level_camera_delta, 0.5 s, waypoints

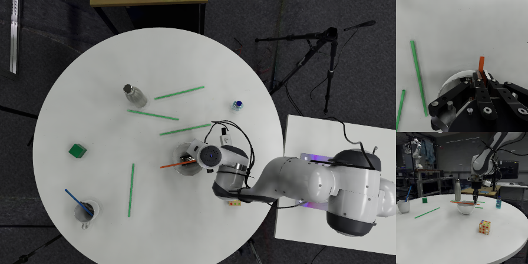R 41 1293 -5, -1 100 -2, 19 -2 -98, 7. Camera 1389, 0 100 9, 100 0 0

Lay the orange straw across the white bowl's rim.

R513498490502504499493
